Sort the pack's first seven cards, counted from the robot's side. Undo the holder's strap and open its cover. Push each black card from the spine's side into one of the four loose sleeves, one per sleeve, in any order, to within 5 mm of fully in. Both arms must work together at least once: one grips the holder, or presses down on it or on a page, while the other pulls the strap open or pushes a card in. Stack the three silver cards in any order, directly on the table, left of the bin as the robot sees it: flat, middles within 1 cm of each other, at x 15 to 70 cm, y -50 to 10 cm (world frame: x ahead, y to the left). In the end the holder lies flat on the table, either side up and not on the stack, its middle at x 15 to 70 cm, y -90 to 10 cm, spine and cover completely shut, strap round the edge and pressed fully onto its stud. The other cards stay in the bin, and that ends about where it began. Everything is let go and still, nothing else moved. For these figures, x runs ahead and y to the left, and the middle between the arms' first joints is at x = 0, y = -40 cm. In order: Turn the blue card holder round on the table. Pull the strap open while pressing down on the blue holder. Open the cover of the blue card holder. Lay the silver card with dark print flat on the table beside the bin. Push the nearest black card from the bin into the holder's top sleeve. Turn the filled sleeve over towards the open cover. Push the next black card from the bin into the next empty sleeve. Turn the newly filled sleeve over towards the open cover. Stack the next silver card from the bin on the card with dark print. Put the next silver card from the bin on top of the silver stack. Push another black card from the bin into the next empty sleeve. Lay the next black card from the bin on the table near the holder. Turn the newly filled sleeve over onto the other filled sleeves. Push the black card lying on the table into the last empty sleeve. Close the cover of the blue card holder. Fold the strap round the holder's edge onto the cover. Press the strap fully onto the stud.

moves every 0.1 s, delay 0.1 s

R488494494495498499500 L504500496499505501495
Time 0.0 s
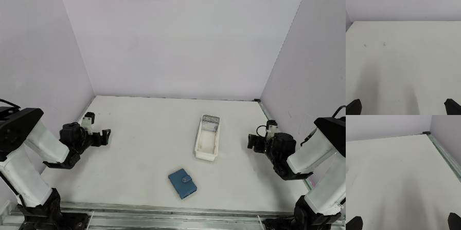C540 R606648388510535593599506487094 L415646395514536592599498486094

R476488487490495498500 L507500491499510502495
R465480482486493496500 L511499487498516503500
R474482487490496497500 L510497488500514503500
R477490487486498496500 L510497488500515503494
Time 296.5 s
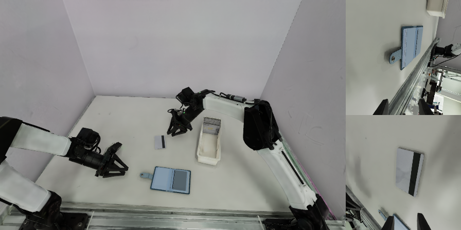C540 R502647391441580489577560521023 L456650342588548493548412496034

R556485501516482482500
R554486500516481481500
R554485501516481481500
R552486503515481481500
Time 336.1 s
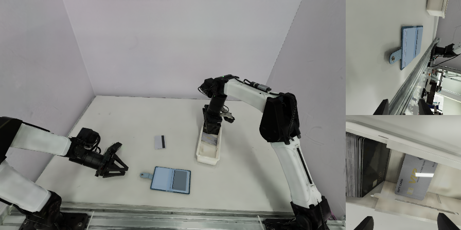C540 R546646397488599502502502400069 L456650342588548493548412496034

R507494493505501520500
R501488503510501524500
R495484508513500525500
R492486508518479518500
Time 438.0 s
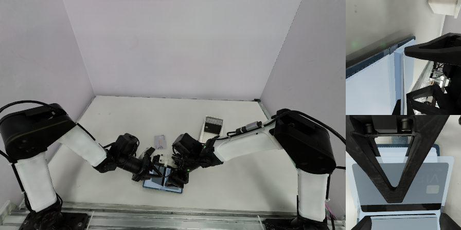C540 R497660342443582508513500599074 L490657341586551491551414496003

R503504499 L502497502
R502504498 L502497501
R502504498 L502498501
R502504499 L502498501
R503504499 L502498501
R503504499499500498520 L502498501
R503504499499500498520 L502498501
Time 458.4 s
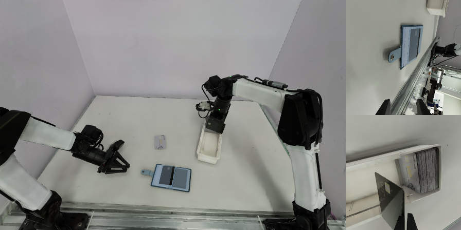C540 R555636399506596528550473582002 L457650345587548490548412495030

R493485452491522520499
R491485454491522521499
R490485454491522521499
R489485455492522521499
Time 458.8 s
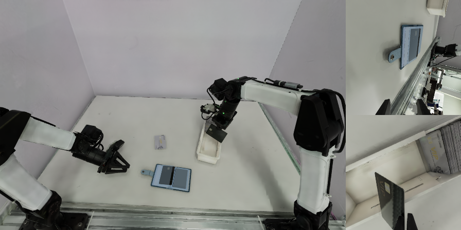C540 R555636383495599516571492570002 L457650345587548490548412495030

R488485457492522522499
R487486458493522522499
R487487459492522522499
R487488459492522522499
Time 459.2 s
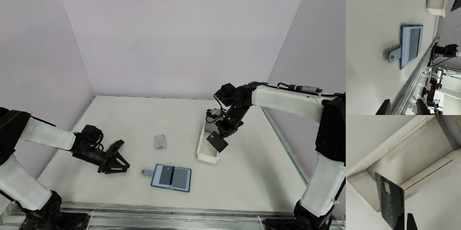C540 R554636370482598510584510554002 L457650345587548490548412495030

R486488460492522522499
R486491460492522522499
R485493460492522522499
R485495461492521523499
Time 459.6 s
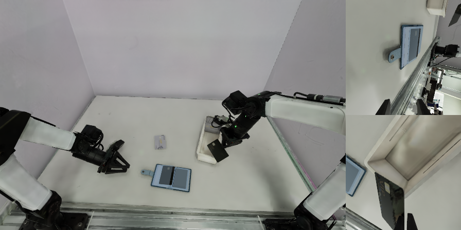C540 R553636358470595507589526537002 L457650345587548490548412495030

R485497462491521523499
R484501464491521523499
R484503465491522523499
R484511467492520522499
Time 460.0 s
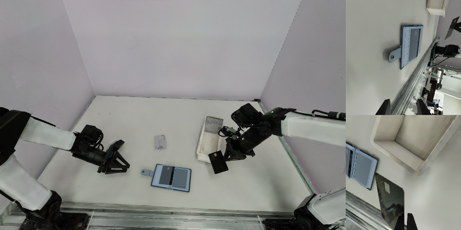C540 R552640345456590506589543515002 L457650345587548490548412495030

R484516471493519521499
R484514480495516519499
R484513486496514517499
R484509491498512516499
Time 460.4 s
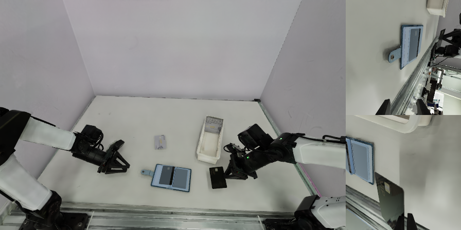C540 R551650334447584507584553497002 L457650345587548490548412495030

R485508493499510515499
R486505494500508513499
R487501498500507512499
R487498499501505511499
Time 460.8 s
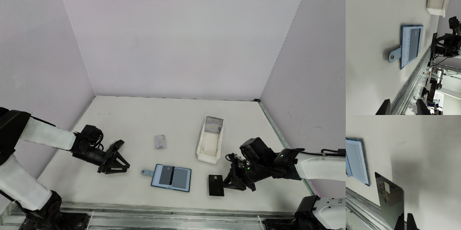C540 R550656330441581509580559488002 L457650345587548490548412495030

R489497500501504509499
R490496500501503508499
R492497502502502507499
R493499503502501506499
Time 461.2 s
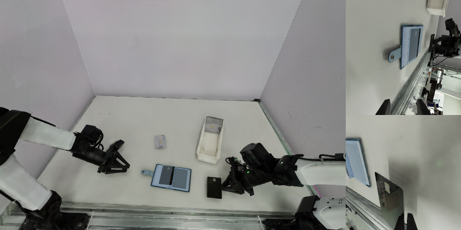C540 R549658329438578511576563484001 L457650345587548490548412495030

R494501502502500505499
R494501502502500504499
R495500502501500503499
R495497502501499503499
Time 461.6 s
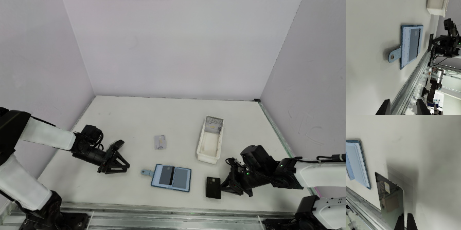C540 R548659329437577512575564484001 L457650345587548490548412495030

R495496502501499502499
R496496501
R496496501
R496496501
R496496501
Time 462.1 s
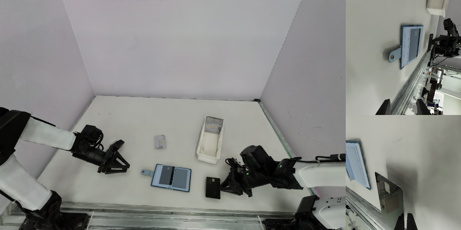C540 R548659330436576512575565484001 L457650345587548490548412495030

R497497501
R498497500
R498498501
R499498501
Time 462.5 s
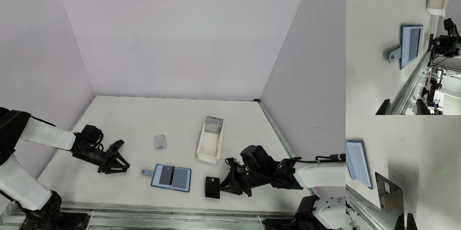C540 R548658330436576512574565484001 L457650345587548490548412495030

R499501501
R499504501
R499507502
R499510501
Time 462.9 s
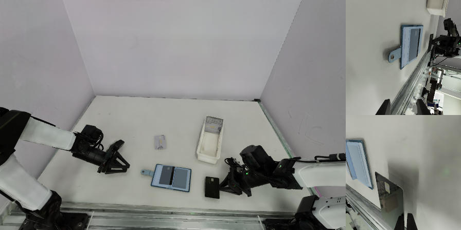C540 R547659330435575512574566484001 L457650345587548490548412495030

R500511500
R501512499
R503511498500500500514
R503508497500500500511
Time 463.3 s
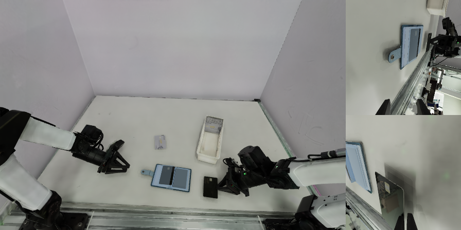C540 R546661331435575512574566485002 L457650345587548490548412495030

R503506497500500500509
R504505497
R505505496
R505506495
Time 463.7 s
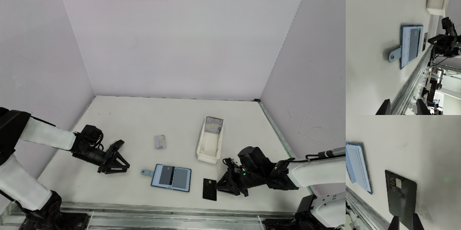C540 R546661331434574513573567486012 L457650345587548490548412495030

R507503495
R507499497
R510491498500500499512
R515485497500500499512
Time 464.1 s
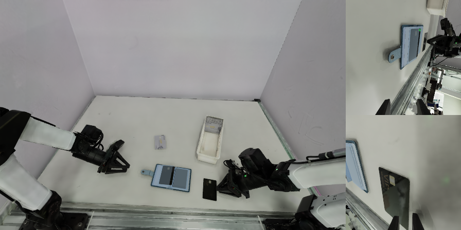C540 R547661330434574512573567485015 L457650345587548490548412495030

R509485498503493498510
R501487499505485497500
R492491500507478495500
R486487504509474496500
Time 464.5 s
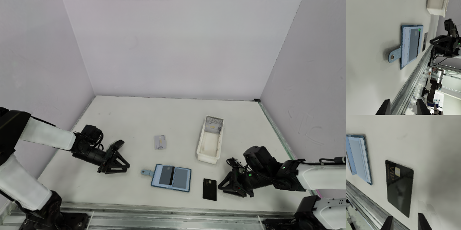C540 R548658328435575508575566494025 L457650345587548490548412495030

R484484507511473498505
R484484505512472498505
R484485504512472498506
R485485503512471498500
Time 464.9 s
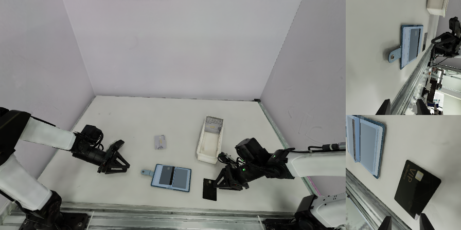C540 R543655331435576500575564519030 L457650345587548490548412495030

R484485503511471498505
R484484502511471498500
R484486500511470497500
R485488499511470497500
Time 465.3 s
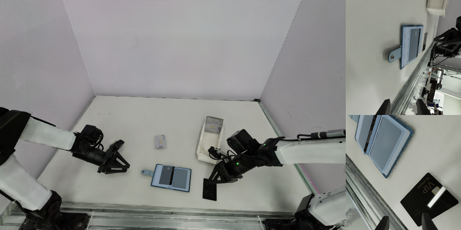C540 R537651333438578491567558547034 L457650345587548490548412495030

R485492498511470497505
R486495498510470497505
R486496498510470497505
R486495499510470498500
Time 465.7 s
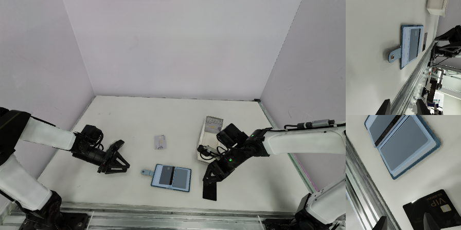C540 R533651334443581484555551566039 L457650345587548490548412495030

R486495499510470498500
R486495499511470498500
R487496499511470497505
R488496500511470497505
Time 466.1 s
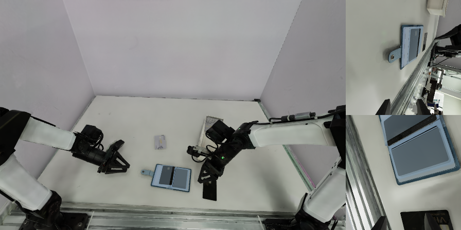C540 R527650334449583478535544583041 L457650345587548490548412495030

R489497502511471496506
R490497502511471496500
R491498502511471495500
R491498501512471495500
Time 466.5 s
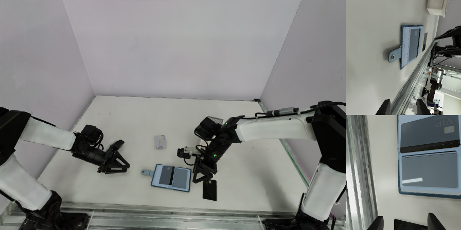C540 R521650336457586473508533594047 L457650345587548490548412495030

R492498501512471495505
R492498501512471495505
R493498502511472494506
R493498503511472494500
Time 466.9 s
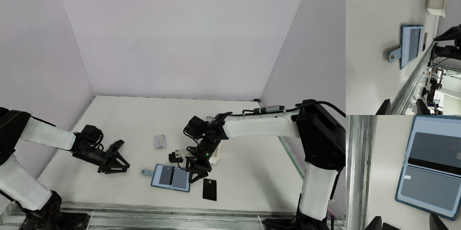C540 R516650336464589473487523596052 L457650345587548490548412495030

R493499503511472494500
R494500502511471494500
R494501502511471493505
R494502502511471493505
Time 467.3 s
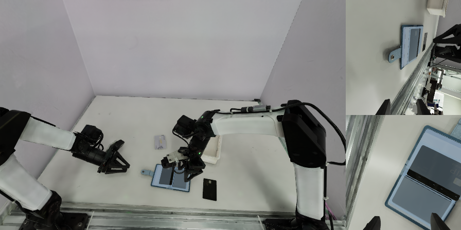C540 R510650338472593475462513592055 L457650345587548490548412495030

R500501501508479494500
R502501501507480494500
R503501501507482494500
R499500503507482495500
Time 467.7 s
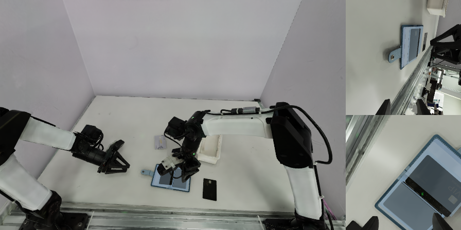C540 R507652339479595479444506582058 L457650345587548490548412495030

R500499501505486495500
R502499500505487495505
R501498501505487495505
R499499502506485495500
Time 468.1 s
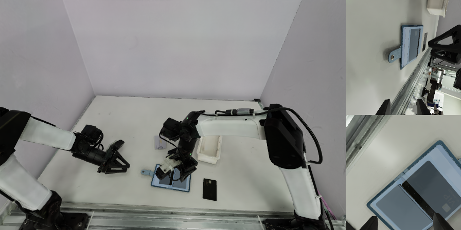C540 R505653339482597481434503575062 L457650345587548490548412495030

R499499502505486495500
R502499501504489495500
R506498500502493495500
R507496500501496495500
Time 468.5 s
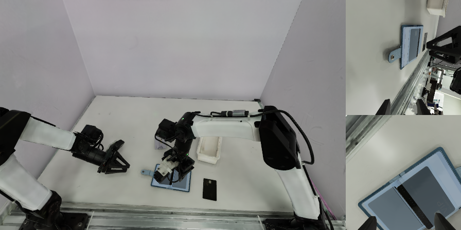C540 R504654340485597483428501569062 L457650345587548490548412495030

R507496499501497496500
R506496499501498496500
R506497499500498496500
R505496499500499496500
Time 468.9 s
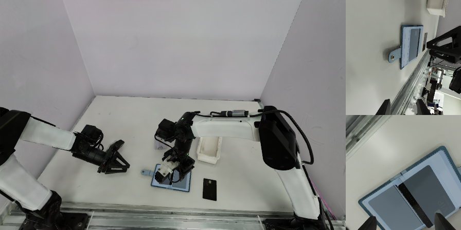C540 R504653340486598484427501568062 L457650345587548490548412495030

R504497499
R504499499
R503502498
hold
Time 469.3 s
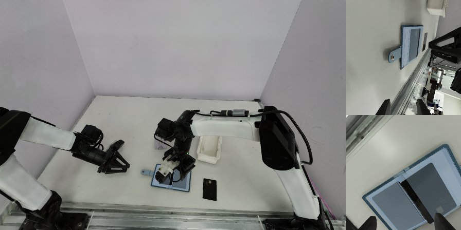C540 R505652340489598484426503568062 L457650345587548490548412495030

hold
hold
R494503502503493500500
R489504503506485500500
R485505505509478499505
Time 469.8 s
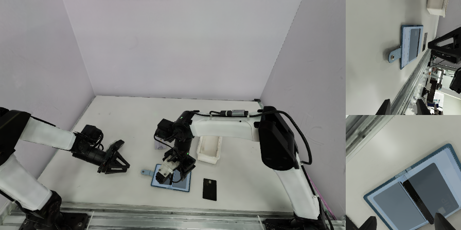C540 R504654340491598485422502562063 L457650345587548490548412495030

R484504505510475499505
R487503505510475498505
R490502506509477498500
R493502506508480498500
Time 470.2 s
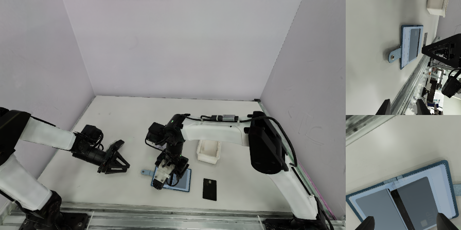C540 R499655340494599492411498545068 L457650345587548490548412495030

R497501505506486498500
R497500505505488498500
R495500505505488499500
R492500505506486499500
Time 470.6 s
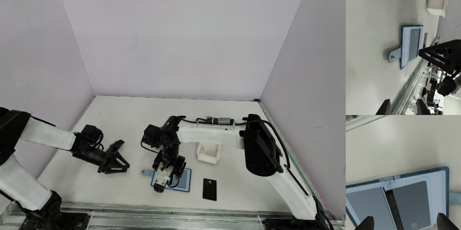C540 R497656341496600496406498533068 L457650345587548490548412495030

R493501503506487499500
R496500502504490499500
R499499502503494499500
R500498503502497500500
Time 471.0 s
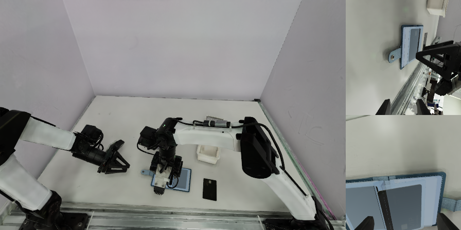C540 R495657341497600500403497522068 L457650345587548490548412495030

R500498503
R500498503
R500498503
R500498502
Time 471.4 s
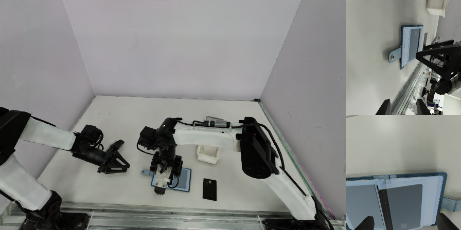C540 R496657341498600500402498521068 L457650345587548490548412495030

R500498502
R500498502
R499498501
R499498501
hold
R499498501
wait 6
R499504501499501497500
R499509501499501494500
R501511500498500493500
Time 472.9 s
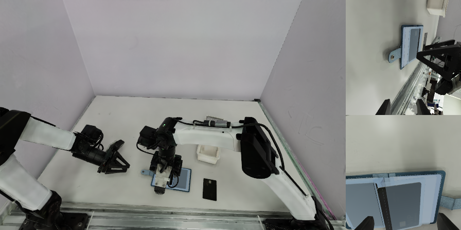C540 R493655343496600502402495521068 L457650345587548490548412495030

R508520497497500492500
R513523494497500491500
R511519495498500493500
R510519495498500494500
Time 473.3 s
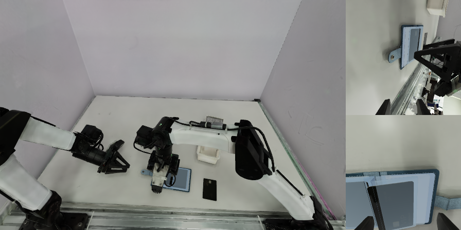C540 R493657343498600501402498521068 L457650345587548490548412495030

R510522495498500494500
R510523495498500494500
R509524495498500495500
R508523495498500495500
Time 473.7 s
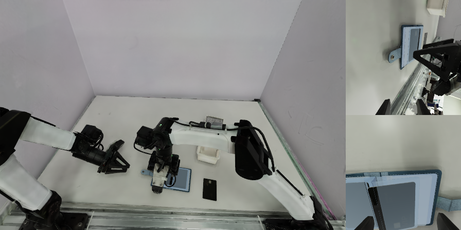C540 R493658343499600501402499521068 L457650345587548490548412495030

R508521495498500495500
R507518496498500495500
R508518495498500495500
R508517495498500495500
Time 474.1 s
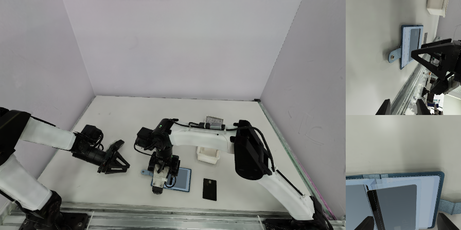C540 R494659343499600501402499521068 L457650345587548490548412495030

R508516495498500496500
R507515496498500496500
R505512497499500497500
R501506498
